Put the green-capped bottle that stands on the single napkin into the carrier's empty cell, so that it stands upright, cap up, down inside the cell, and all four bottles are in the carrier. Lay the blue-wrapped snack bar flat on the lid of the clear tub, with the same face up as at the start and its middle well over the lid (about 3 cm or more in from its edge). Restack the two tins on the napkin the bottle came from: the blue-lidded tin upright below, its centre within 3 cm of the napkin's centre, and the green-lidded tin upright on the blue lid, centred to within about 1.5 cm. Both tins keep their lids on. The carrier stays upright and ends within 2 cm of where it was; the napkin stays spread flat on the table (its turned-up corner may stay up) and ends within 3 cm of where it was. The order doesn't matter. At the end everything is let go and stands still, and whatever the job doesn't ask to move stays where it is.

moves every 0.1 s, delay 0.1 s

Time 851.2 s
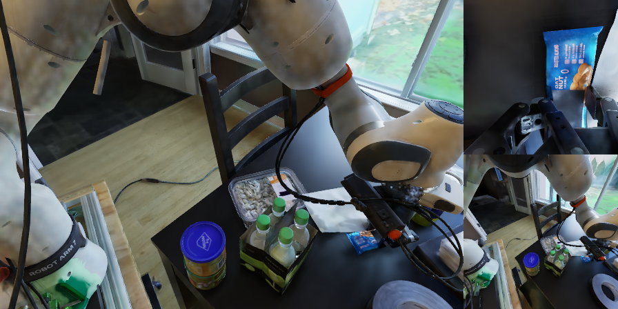C541 R578648339500600501474499597039e479516334

R458433517499499499490
R438439525
R423446529
R414457531
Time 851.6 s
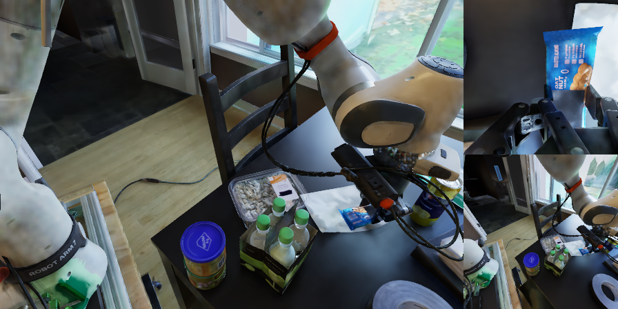C541 R569631345501600503472497596039e468503334

R412465531497500499490
R412473530
R414478530
R421486529
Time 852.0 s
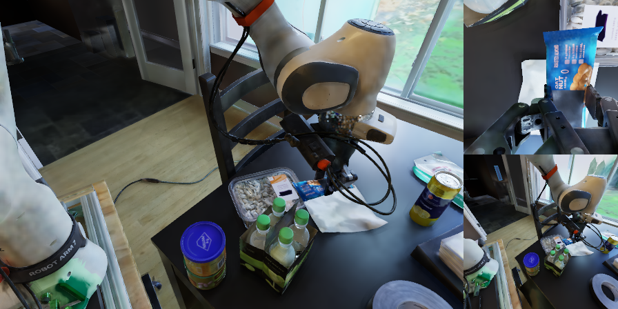C541 R543623357499600502471498596039e451488333

R429492528499501498490
R448500522
R465506518
R482507510498501498490
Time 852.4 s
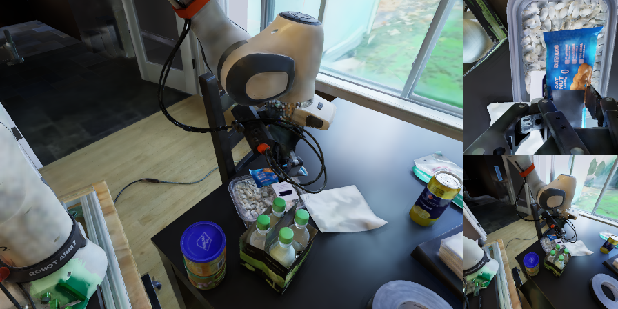C541 R520623366498600502470497595039e439482330

R493508505497502499490
R503503502497502499490
R509499502498502498490
R512497502498501497490
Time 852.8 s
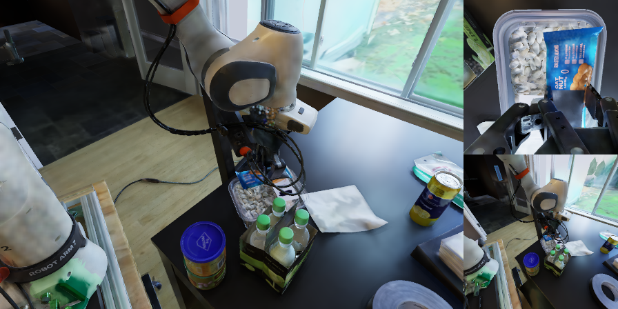C541 R514626367497600502470497595039e437481330

R512497503498501497490
R512497503498501498490
R512497503498501498490
R511497503
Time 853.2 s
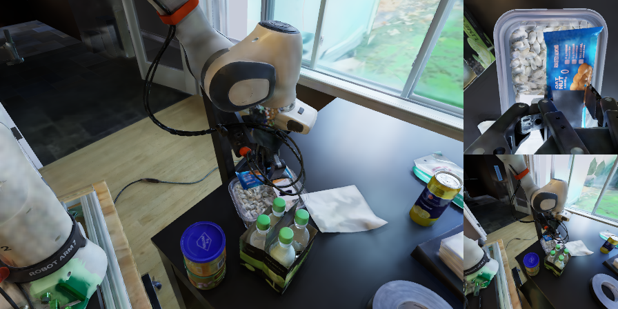C541 R514626367498600501470498595039e437481330

R510497503
R508499502
R504501501
R502503500
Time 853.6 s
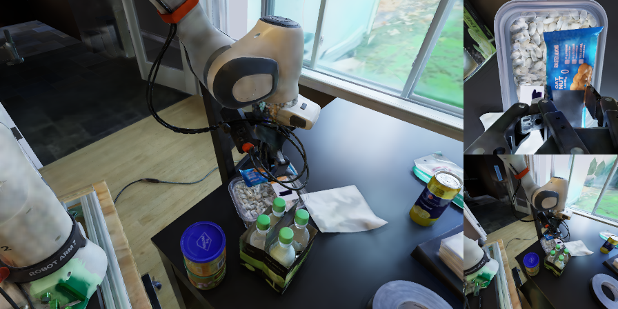C541 R517624368500600501471499596039e437481330

R500503499
R499502499
hold
hold
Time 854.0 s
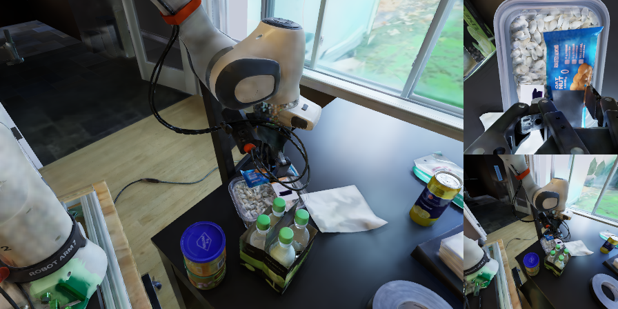C541 R517625368500600500471500596039e438482331

hold
hold
hold
hold
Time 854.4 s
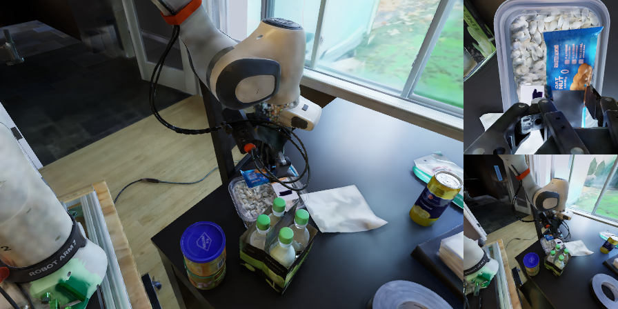C541 R517625368499600500471500596039e438482331

R499504500
R499510500
R499517500
R500524500
R502524501
R503522502
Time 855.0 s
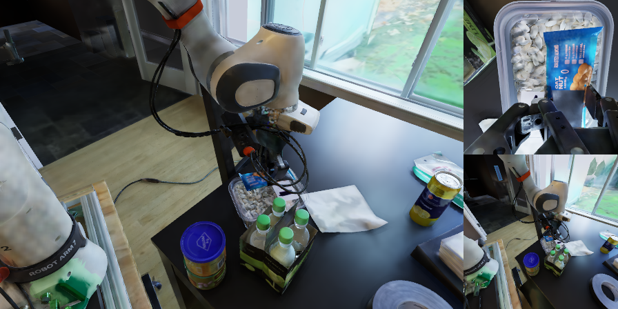C541 R516628367498600499471501596039e440483333

R504516503
R505509503503501498490
R505505503503501498490
R505503503503500498490
